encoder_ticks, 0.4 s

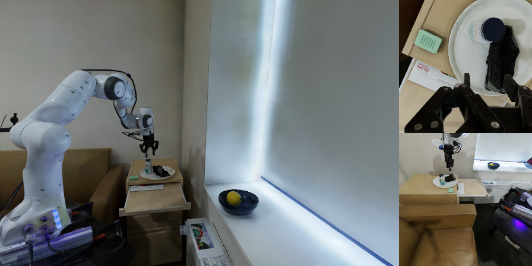R joints 9 39 14 -93 -12 139 128, 679 263 208, 13 6 -99, 97 -21 11, 50. Camera -198 -848 586, 79 60 -15, 61 -79 2
2155,2489,2204,995,1911,3625,3509,50

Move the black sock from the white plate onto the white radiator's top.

2176,2536,2185,1064,1905,3616,3553,50
